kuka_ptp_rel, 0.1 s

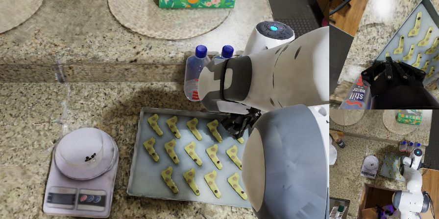R joints -7 14 -16 -130 7 142 -36, 490 -206 28, -1 0 -100, -15 99 0, 4. Camera 90 180 812, 55 -24 -80, -37 -93 2

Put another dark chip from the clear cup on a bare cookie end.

GRIP(0.0)
